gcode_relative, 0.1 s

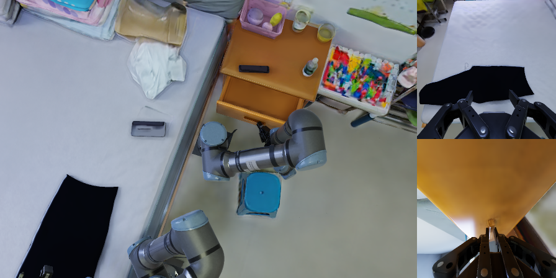R -195 -547 -122, 71 -69 -16, 0 23 -97, 15. L 382 410 416, 48 0 -88, -1 -100 0, 88. Camera -100 10 1718, 7 -21 -98, -94 -33 0

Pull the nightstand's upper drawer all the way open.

T1 G91 G1 X0.2 Y3.1 Z0.0 A0.0 B0.0 C0.0 S0.0
